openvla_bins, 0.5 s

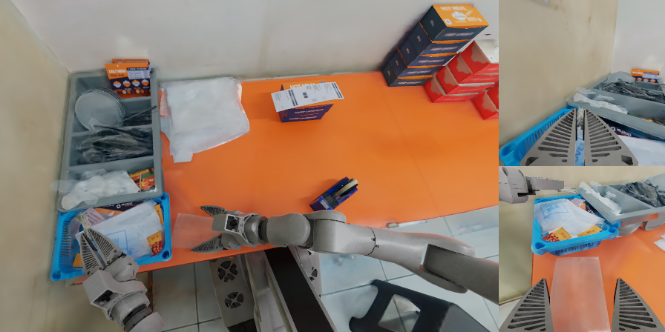R -154 194 709, -80 14 58, 13 -91 40, 118. L -415 181 592, -70 -59 41, 71 -62 33, 12. Base. Camera 774, 9 -38 -92

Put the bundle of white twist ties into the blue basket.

125 130 130 131 127 128 210 127 128 127 130 127 128 103 128 128 128
